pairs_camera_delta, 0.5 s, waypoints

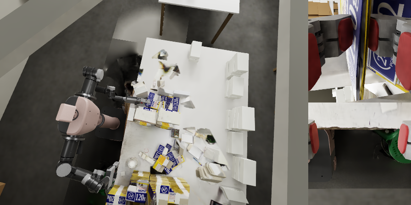R -365 649 1226, -2 24 97, -19 95 -24, 105. L -55 -1 1447, 96 13 26, -28 20 94, 21. Camera 1522, 1 -22 -97

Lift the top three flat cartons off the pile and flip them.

R: position x=+0 y=+0 z=+0 rotation rx=+0.1 ry=+0.0 rz=+0.0 grip=+1 | L: position x=+9 y=-5 z=-19 rotation rx=-0.4 ry=+1.0 rz=-0.2 grip=-9
